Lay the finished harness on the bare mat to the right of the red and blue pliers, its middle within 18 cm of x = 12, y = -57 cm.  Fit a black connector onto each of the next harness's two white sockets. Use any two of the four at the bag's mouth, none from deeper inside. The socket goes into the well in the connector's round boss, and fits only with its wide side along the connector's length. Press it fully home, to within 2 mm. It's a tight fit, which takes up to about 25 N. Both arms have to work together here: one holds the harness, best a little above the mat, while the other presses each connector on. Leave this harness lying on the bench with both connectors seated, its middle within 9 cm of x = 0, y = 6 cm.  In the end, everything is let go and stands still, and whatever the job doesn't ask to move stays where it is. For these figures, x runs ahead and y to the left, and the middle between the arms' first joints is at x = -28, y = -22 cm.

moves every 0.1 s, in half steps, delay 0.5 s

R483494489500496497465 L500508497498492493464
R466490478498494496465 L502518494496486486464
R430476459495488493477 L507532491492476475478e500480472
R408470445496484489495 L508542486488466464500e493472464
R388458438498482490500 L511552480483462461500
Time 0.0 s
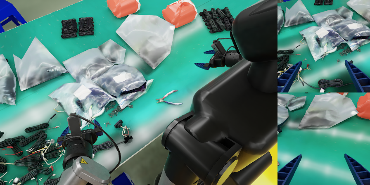C560 R592704427438558553564498577102e669654334 L443680316479559578597501526102e514661239

R382458433495482491500 L511554483484458459500
R377454430496480489500 L511552486485458458500e473478489
R378456428494478488500 L508550486485458458500e461470484
R379456424493478489500e416526599 L507556478483458458500
R382456423496478489500e442482669 L511554480485458458500
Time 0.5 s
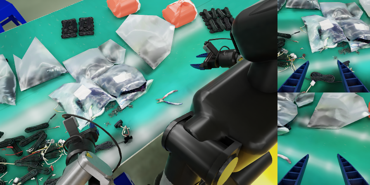C560 R577701417440566545556495582068e661659338 L444689312476571566583480552067e512658235

R389462418497476488500 L510552485485458458500e457480509
R398468419501474483500 L507552485485458458500e451472507
R404472418502474481500e356338702 L508552481485458458500
R403470417504474483500e327356623 L511552483485458455500
R402470414504476483500e324388557 L508548486487460459500e457484525
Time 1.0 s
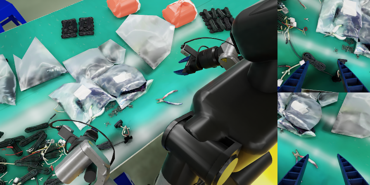C560 R551692400442575531544497590068e643665356 L446701308484586548547464580067e506655235

R403472410501476486500 L506544489489462463500e457476519
R412476412499480489500 L504534485488472473500
R421480413497482488500e381448466 L503524493492482481500
R442486435498488490500e413450471 L501510498498492490500
R455488457501492496500 Le483472489
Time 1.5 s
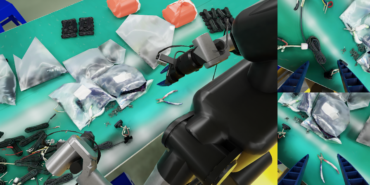C560 R526686376449584516526498596068e616638399 L448715304504594534496466594067e496652241

R479494481 Le484472485
R493498492e491488498 L501504493
L502504497
L501500498
hold
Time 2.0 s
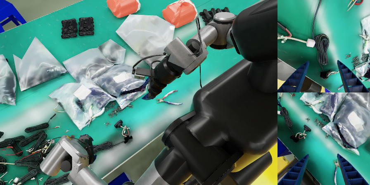C560 R507681355456590506511499599068e585624395 L449721303516594531472474593067e490649244

hold
hold
hold
hold
L503518505
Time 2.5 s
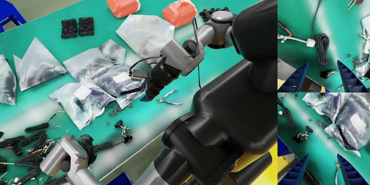C560 R506681354457590506510498599068e582622394 L449721301516594529473476593067e489647243

L505534509498498499500
L509556515498496499500
L508566519e496510517
L510560516501498498500e493504515
L507546508
L503524505
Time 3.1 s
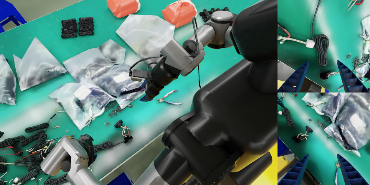C560 R506681354457590506510498599068e582622394 L450724302516594529472476593067e488647243

L502510504
L500500500
L500500500
hold
L497504500
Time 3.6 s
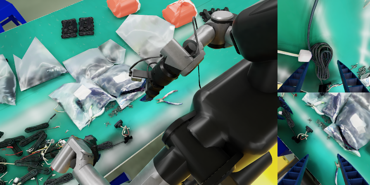C560 R506681354457590506510498599068e582622394 L451734305515594530471476592067e488650247

hold
hold
L502504501497500500460
L502506501494500501460
L502506501492500501460
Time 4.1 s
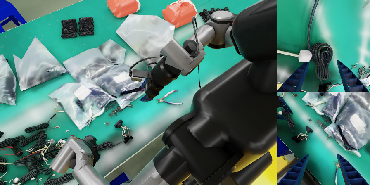C560 R506681354457590506510498599068e582622394 L451735305515594530470476592067e488650247

L502504501492500501466
L497494513494502501467
L493484525498502499467e479486514
L493442528e474468497
L493404518
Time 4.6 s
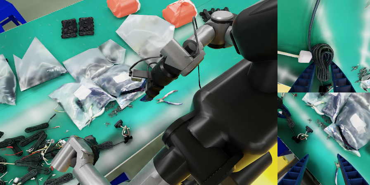C560 R506681354457590506510498599068e582622394 L451736305515595527470478593034e488649248

L516404541501508496490
L540420562503514490490
L561446584507518485490e489518552
L567466595509520482490
L573478592505520481490
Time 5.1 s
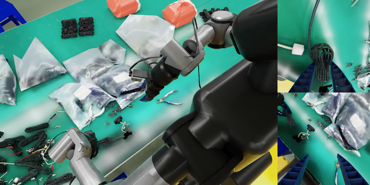C560 R506681354457590506510498599068e582622394 L450725310516596524470481594033e483646251

L572478589502520481490
L574478590504520483490
L576478591505520481490
L572480586504520483490
L564482580504520483490
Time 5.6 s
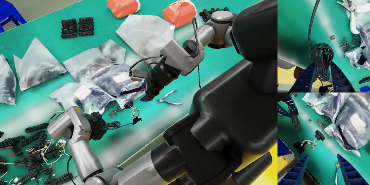C560 R506681354457590506510498599068e582622394 L466713330535590525483479596033e479645261

L548486559503514487490
L532490541502510491490
L515496520
L505498507
hold
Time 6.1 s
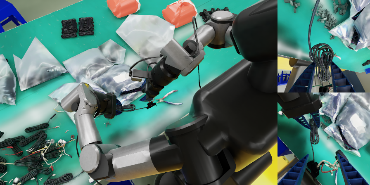C560 R506681354457590506510498599068e582622394 L485708352554581521497477597033e475643278

hold
R494514501
R489528501503498500500
R482556501504498498500e486502489
R476574498505498497500e481508482
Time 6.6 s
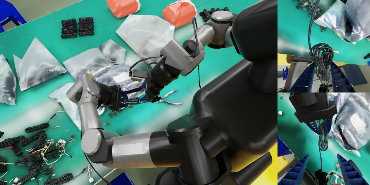C560 R506681354457590506510498599068e582623394 L489707357558579519501476597033e475641287

R475578506507498498500
R473574502504498498500
R483558502
R487540500
R493520499
R500508497
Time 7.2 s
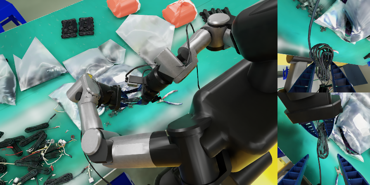C560 R500694355456590509509494599068e579625391 L489707357558579519501476597033e475641287

hold
hold
hold
hold
hold
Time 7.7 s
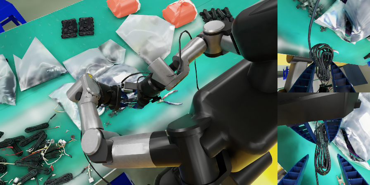C560 R497703356458590510509493599068e578628387 L489707357558579519501476597033e475641287

R500500500500500500460
R500500500500500500460
R500500500500500500460
R500500500500500500465
R500500503500500500472
R500500503500500500472
R500500503500500500472
hold
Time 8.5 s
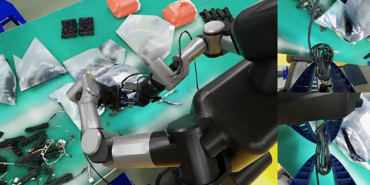C560 R497703355458590509508494599030e578629387 L489707357558579519501476597033e475641287

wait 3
L500502500500500500529
L500500500500500500529
L500500500500498500524
R498500496 L500500500500498500505
R498500496
R498500496
R498500496
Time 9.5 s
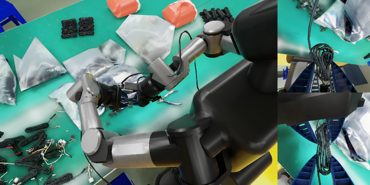C560 R497703356458590510509493599030e578629387 L489707357558579519501476597056e475641287

L487484497
L475468493
L453454470501508506500
L439450448501516511500
R517500511500500503490 L435478415502528520500
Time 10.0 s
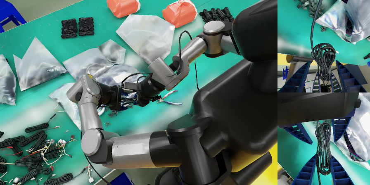C560 R497703355458590509508494599030e578629387 L489707357558579519500476597060e474640286

R532502523499498504490 L445508392506540525500
R561510546501498506490 L451522382504542527500
R579510561500498510490 L451524382504542527500
R600514570498498509490e636526557 L450522383506544525500e495442429
R606514575498498509490e656526545 L450522383504544527500e499432430
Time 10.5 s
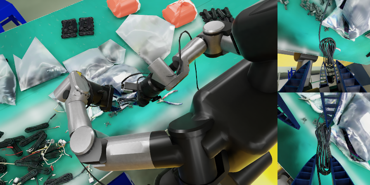C560 R497703356457590509508494599030e580629389 L478697349555582516510474596060e469630282

R606514575494500511490 L449522378502542527500
R608514576496498512490 L453522380503542525500
R610514580498498512490 L452522377504542527500
R611514579498500509490 L452522377504544527500
R610516580498500509490e636452481 L453524376503544525500
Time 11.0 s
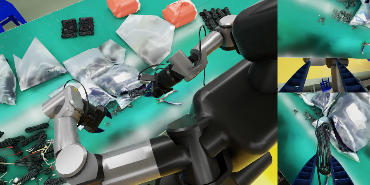C560 R514704369449586508505494600030e602631400 L465702320538593504554475581060e467618264

R610516580498498509490e621446474 L455528377504542524500
R612516584497502510490 L466550398501532518500
R611514586500502510490 L480572420500520513500
R613520583499500507490 L494572459501510506500
R609520585498500509490 L502558478
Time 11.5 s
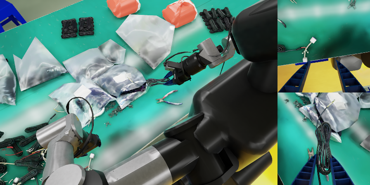C560 R542707390438578503501497600030e641622404 L449708288510599500588491546060e471602248

R608526592502500507490 L504530498
R612532590501498508490 L501510498
R607558583503498502490
R590574567502498501490
R577594551e488600493
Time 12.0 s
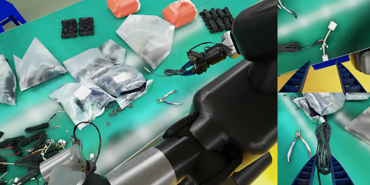C560 R568710409430571500500500600030e657609401 L444722273499600501596501529060e473599244

R569604545e483620479
R538578526
R518554509
R502522501
R499506502
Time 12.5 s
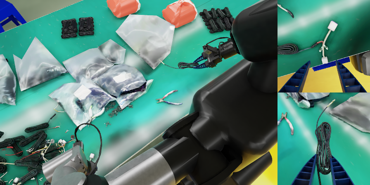C560 R591725427426567498497500600030e651613403 L444723273499600501596500529060e473602244

R502502501
hold
hold
hold
hold
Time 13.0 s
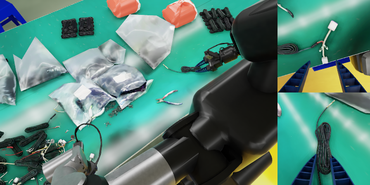C560 R596736430426567498498500600030e648629400 L444723273499600500596500529060e473602244

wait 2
R502502501500502500518 L500506500500500500460
R502502501500502500518 L500512500500500500460
R508484499500500500515 L501516498500498500474
R513462500 L501516498500498500494
R514432498500500503500e551442494 L501520498
R511412493501500506500e560428489 L500524500
R453430485501502518500 L500530500
R404466467498500524500 L500532500
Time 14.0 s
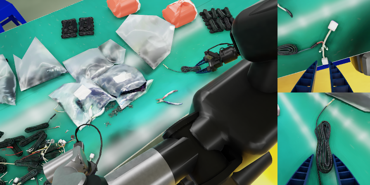C560 R596736430426567499499500600045e649628400 L444725273499600500596500529024e473604244

R379486452499498527500 L501528498
R381490453499498527500 L501524498
R383494455497500526500 L500518500
R383498455497500526500 L499512502
R384506453499500527500 L499510502
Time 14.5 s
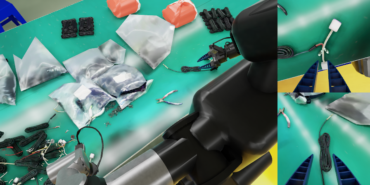C560 R590721427420560499499499600046e657619399 L444732272499600500595500530021e472610244

R385512454499500527500 L500510500500498500500
R396520458497500526500 L500506500
R403524461497500526500e433594456
R430522472499500520500e444574458
R451516484500504513500
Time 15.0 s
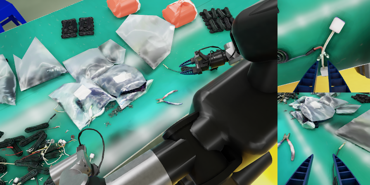C560 R559721416408540499498499600046e649633397 L444736272499600500595500530021e473614244

R477508497501502506500
R491498498
R500498503
hold
hold
